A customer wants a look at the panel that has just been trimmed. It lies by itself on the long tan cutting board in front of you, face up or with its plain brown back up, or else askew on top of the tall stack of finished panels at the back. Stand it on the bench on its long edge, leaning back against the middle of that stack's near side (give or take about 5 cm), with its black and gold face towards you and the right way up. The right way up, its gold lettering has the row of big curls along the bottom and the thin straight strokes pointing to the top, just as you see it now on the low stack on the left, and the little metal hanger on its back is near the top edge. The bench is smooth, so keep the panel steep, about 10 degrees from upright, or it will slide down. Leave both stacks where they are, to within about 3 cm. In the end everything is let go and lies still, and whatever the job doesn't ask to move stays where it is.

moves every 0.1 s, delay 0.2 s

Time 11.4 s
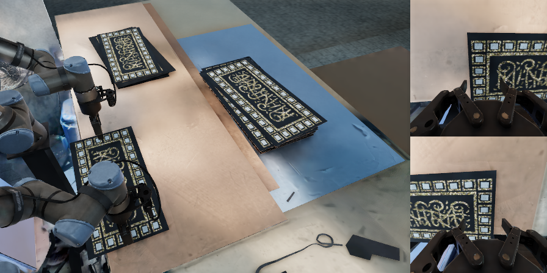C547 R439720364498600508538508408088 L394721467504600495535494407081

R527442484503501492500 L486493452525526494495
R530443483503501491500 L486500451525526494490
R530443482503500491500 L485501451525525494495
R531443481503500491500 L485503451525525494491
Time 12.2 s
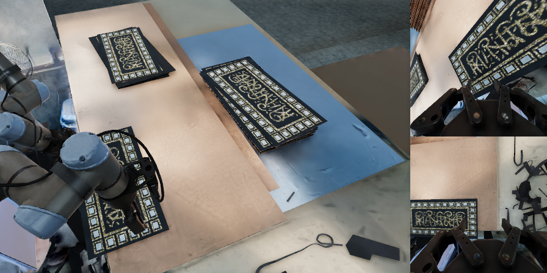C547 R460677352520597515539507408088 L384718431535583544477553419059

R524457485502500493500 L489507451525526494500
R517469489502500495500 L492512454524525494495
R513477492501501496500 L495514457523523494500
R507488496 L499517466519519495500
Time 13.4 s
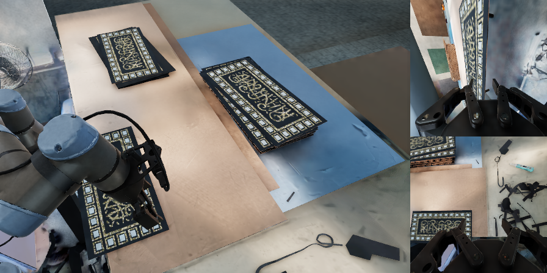C547 R471658345531593519539506408088 L381728400573547550456588482049

L503503503
L506505505
L511509509
L514511511
L517512513
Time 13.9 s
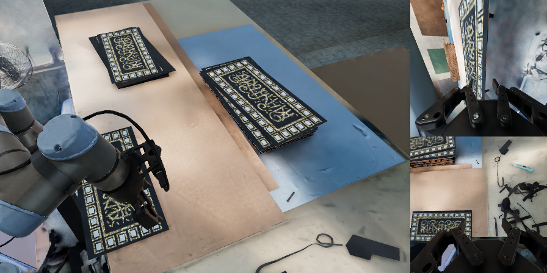C547 R471658345531593519539506408088 L383729401573547549456588481049

L517511513
L516511512
L516511512
L513509510
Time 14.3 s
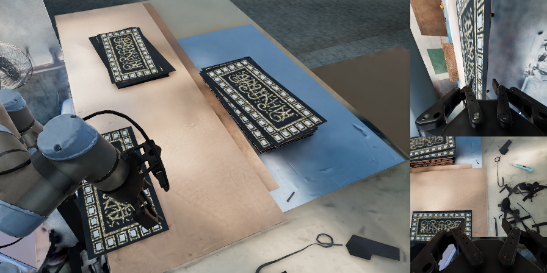C547 R471658345531593519539506408088 L389734406573547549456588481049

L510507508
L505501505501500500479
L504496503501500500479
L501489501501500500477
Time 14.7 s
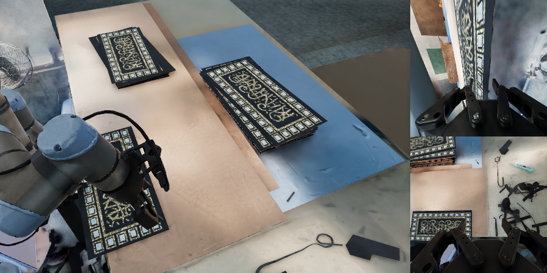C547 R471658345531593519539506408088 L393736409573547550456588482048

L501484500500500499493
L501473501500500499492
L502466501500500500495
L506457503500500500489
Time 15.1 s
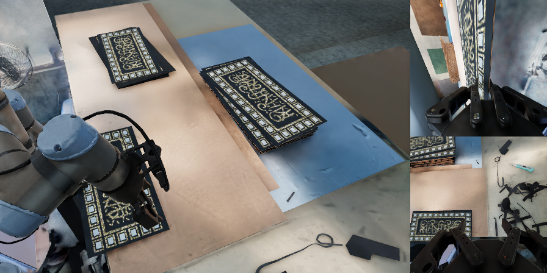C547 R471658345531593519539506408088 L393731409573546550457588482025

L509455504500500500494
L512456505500500500480
L512460505500500500485
L510472504499500500486
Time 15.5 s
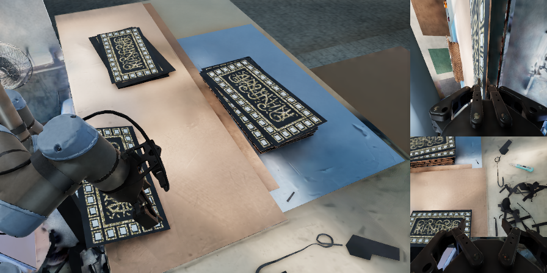C547 R471658345531593519539506408088 L396715410573546550456588482013

L507482503500500500493
L504492501500500500494
L502494500500500499494
L501491500
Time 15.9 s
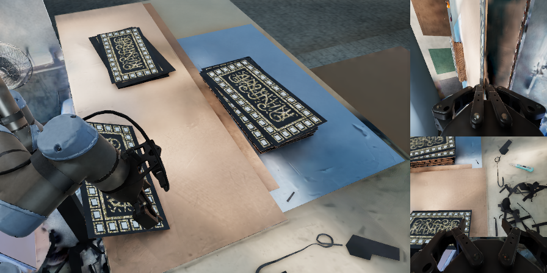C547 R471658345531593519539506408088 L399708411573547550456588482005

L501486500
L500481500
L500480500
L500486500
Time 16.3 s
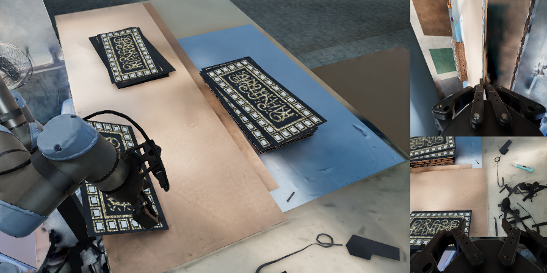C547 R471658345531593519539506408088 L399704411573546550457588482005

L501493500
L501499500
L501499500
L500499500
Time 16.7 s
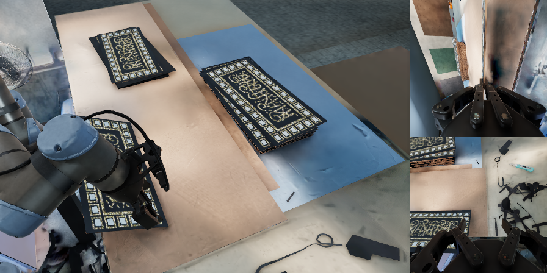C547 R471658345531593519539506408088 L399701411573546550457588482005

hold
hold
hold
hold
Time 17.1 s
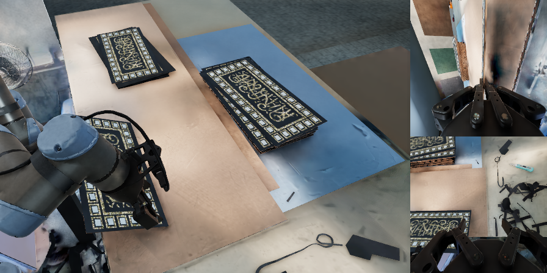C547 R471658345531593519539506408088 L399700411573546550457588482005

L502497502500497501494
L504495504500495501494
L508491508499490501494
L510490510499487501494
L515484515498480502494
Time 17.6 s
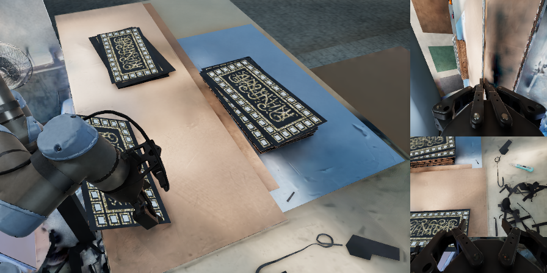C547 R471658345531593519539506408088 L401698413569547556458588478005

L518481519498476503494
L524477524496470504494
L527477527496468504494
L530477529495465504494
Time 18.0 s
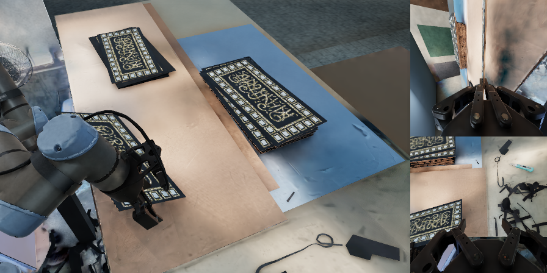C547 R471658345531593519539506408088 L407692419550550570462586465005

L531479529494465504494
L532481529493465503494
L533482529493465503494
L535484530492465502494
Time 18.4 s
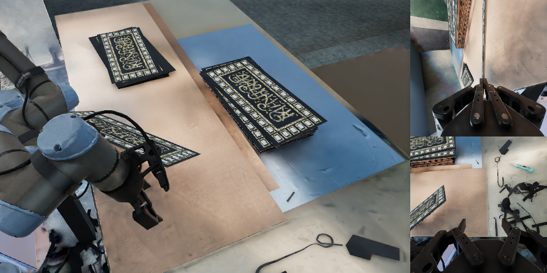C547 R471658345531593519539506408088 L418683430513558580479581445005

L536485530491465501494
L537487530491465500494
L538488530491465500494
L540490530490465498494
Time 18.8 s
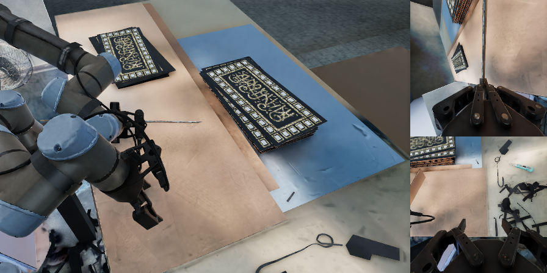C547 R471658345531593519539506408088 L432677441478566571506574433005

L541491530490466497494
L543492530490466496494
L544493530490466495494
L545495531491466493494
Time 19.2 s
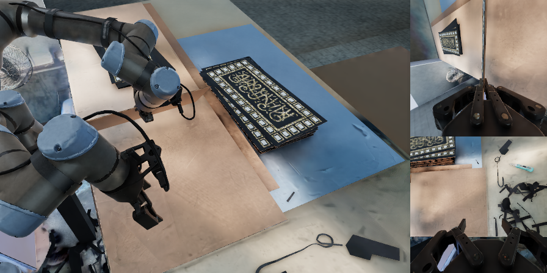C547 R471658345531593519539506408088 L447673452454575547538564434005

L546496531491466492494
L548498532492466491494
L549499532492466490494
L550500532494467489494
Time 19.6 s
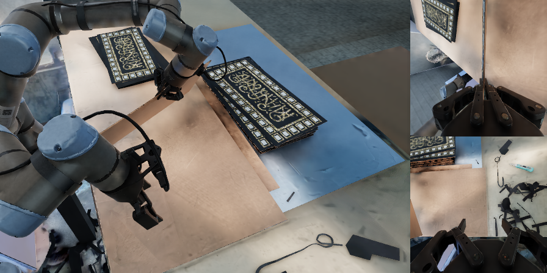C547 R471658345531593519539506408088 L465670463449585515571551451005

L552501532495467488494
L554502533497467487494
L554504534497467486494
L555505535499467486494
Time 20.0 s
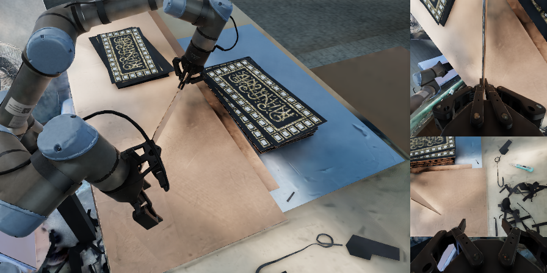C547 R471658345531593519539506408088 L484670475462592490592536484005

L556506535500467486494
L550506531502471487494
L543506527502476489494
L531506519502483492494
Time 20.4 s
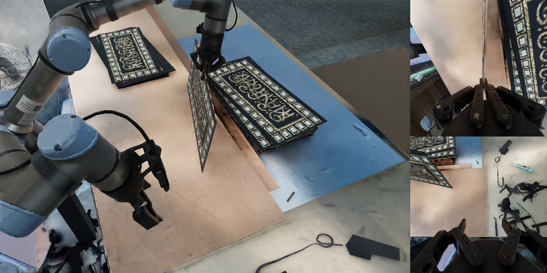C547 R471658345531593519539506408088 L506672489489597479595516527005

L525503515502486494494
L512504507501493497494
L505502503500497499494
L500502500
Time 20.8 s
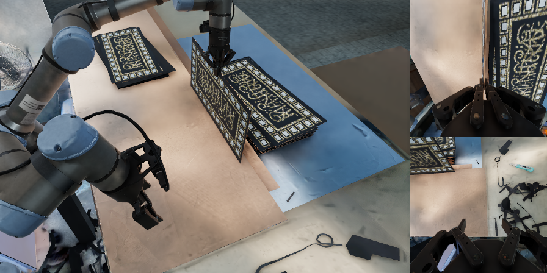C547 R471658345531593519539506408088 L514672494499598481591509541005

hold
hold
L500502500
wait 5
L501503501
L503505501
L504508502500499500494
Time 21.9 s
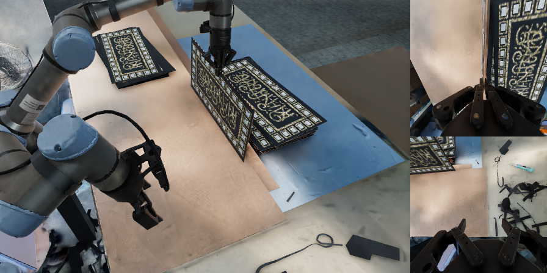C547 R471658345531593519539506408088 L514673494499598480591509541005

L505508502500498500494
L504508502
L502507501
L501505500
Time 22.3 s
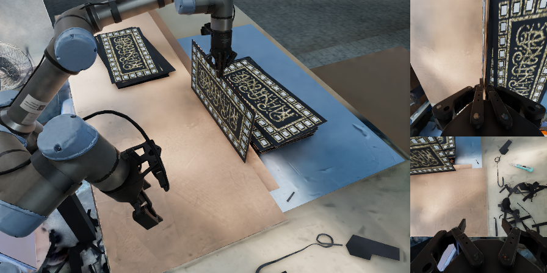C547 R471658345531593519539506408088 L515676494499598480590510542005

L500503500
hold
hold
hold
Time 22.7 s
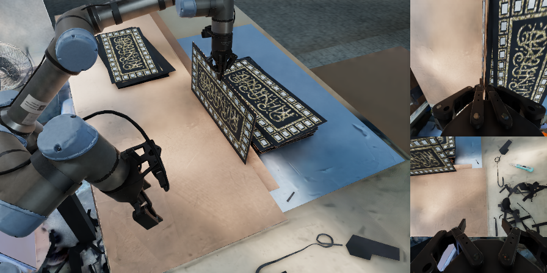C547 R471658345531593519539506408088 L515678495499598480590510542005

hold
L502498501500500500514
L504498501500500500506
L506499503500500500506
L506500503
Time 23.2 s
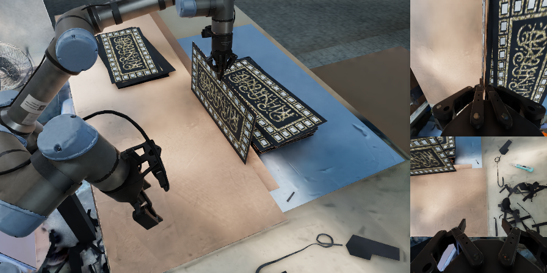C547 R471658345531593519539506408088 L516677495499598480590510542016

L505500502500500500511
L502500501500500500511
L502500501500500500525
L504499502500500500514
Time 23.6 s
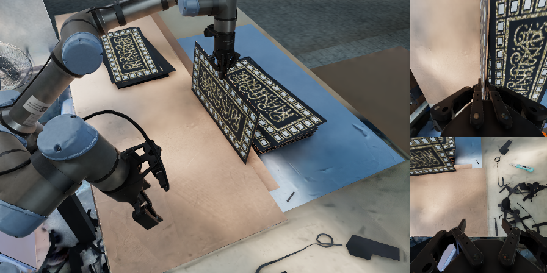C547 R471658345531593519539506408088 L518678496499598480590510542022

L507498503501500498527
L508498504502500497515
L507492503502500496522
L506482502502500495510
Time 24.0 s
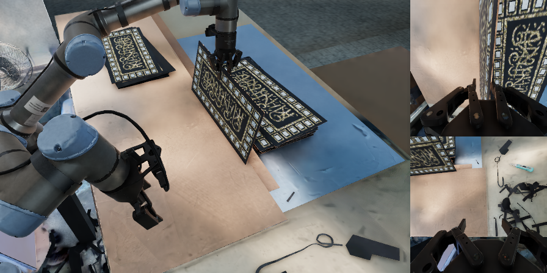C547 R471658345531593519539506408088 L520678497500598481590508542049

L503472501503500494510
L500465500503500494500
L493462496503500494500
L488461493503500493500
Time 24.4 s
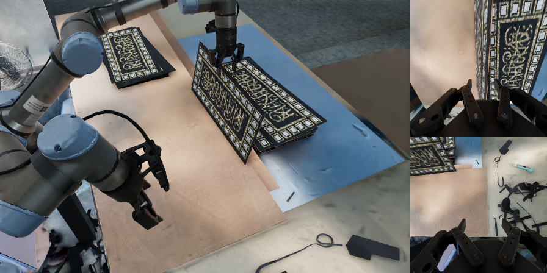C547 R471658345531593519539506408088 L521670498506598484590501543061

L478465489504500493500
L472470486503500494500
L473479486502500495500
L478484488501500496500
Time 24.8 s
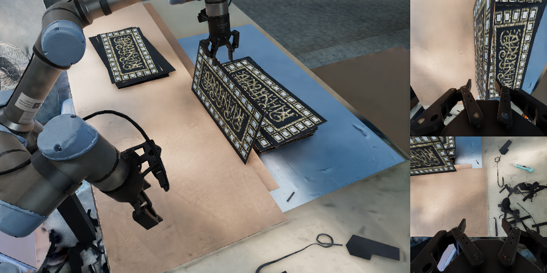C547 R471658345531593519539506408088 L514659494514598488590493542061

L488492493
L494495496
L500497499
L500497499
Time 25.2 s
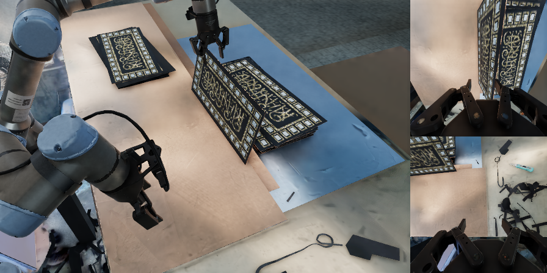C547 R471658345531593519539506408088 L509656492517598488590490542061

L500497499
L500498499
L500498499
L500498499
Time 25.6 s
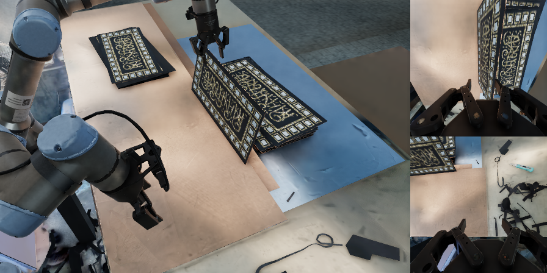C547 R471658345531593519539506408088 L509655491517598488590489542061

hold
hold
hold
hold
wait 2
